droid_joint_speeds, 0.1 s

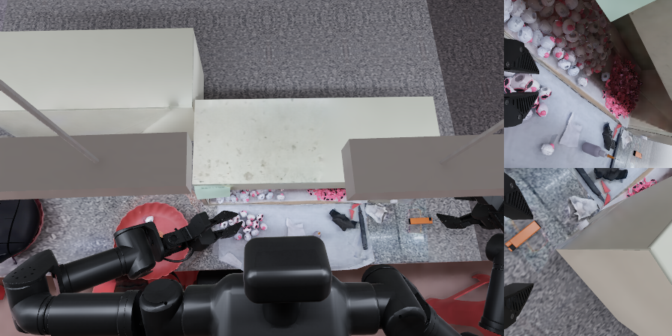R joints 47 -43 -60 -111 -1 26 89, 259 -560 142, 31 32 -90, 74 -67 1, 80. L joints 131 90 80 -142 43 6 3, 247 98 92, 37 -70 -61, -89 -46 -1, 23. Camera 50 54 1283, 30 -1 -95, -4 -100 0

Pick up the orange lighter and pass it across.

[0.33, -0.33, 0.17, 0.36, -0.15, -0.80, -0.15, 0.39, 0.10, 1.13, 0.03, -0.07, 0.57, 0.52, 1.58, 0.88]
